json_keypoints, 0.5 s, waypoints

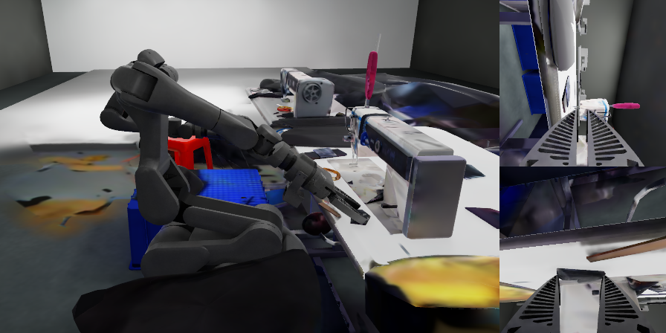R 705 -372 20, 81 4 -58, -4 100 1, 74. L 384 234 71, 99 -11 0, 0 0 100, 15. Camera 518 -1419 529, -11 93 -34, 99 11 0
{"right": {"points": [608.2, -376.0, 89.8, 707.2, -418.4, 19.2, 703.7, -324.9, 20.1]}, "left": {"points": [264.3, 247.6, 70.9, 383.5, 234.0, 88.8, 383.6, 234.0, 53.8]}}

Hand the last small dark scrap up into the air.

{"right": {"points": [607.9, -377.5, 88.4, 706.9, -432.8, 17.9, 703.2, -315.8, 18.2]}, "left": {"points": [264.3, 247.2, 71.2, 383.4, 233.7, 89.6, 383.5, 233.7, 53.6]}}
